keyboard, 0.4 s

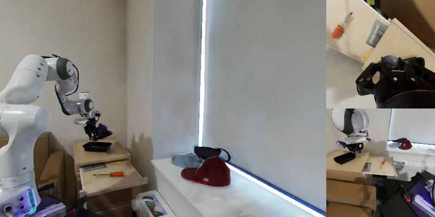R -504 409 1414, 10 99 12, -85 2 52, 55. Camera 558, 0 12 99, 100 -1 0

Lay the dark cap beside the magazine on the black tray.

> a16 f48 w46 q9 x40
